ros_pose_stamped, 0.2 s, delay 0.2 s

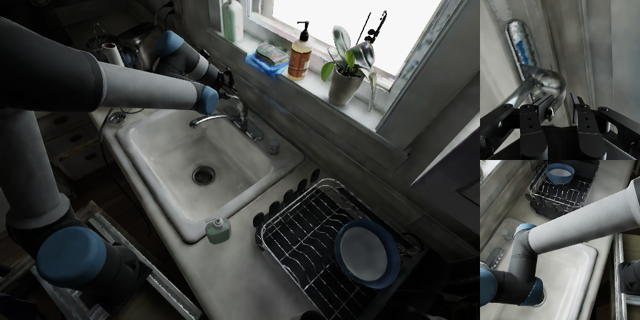R 680 42 189, 51 -38 -77, 63 -44 64, 23. Camera 83 -382 744, 50 32 -80, 54 -84 0
pose: {position: {x: 0.6796, y: 0.0417, z: 0.1891}, orientation: {x: 0.836, y: 0.431, z: 0.149, w: 0.306}}
gripper: {position: 0.0232}

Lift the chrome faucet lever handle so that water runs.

pose: {position: {x: 0.7052, y: 0.0213, z: 0.2113}, orientation: {x: 0.866, y: 0.440, z: 0.107, w: 0.212}}
gripper: {position: 0.0230}
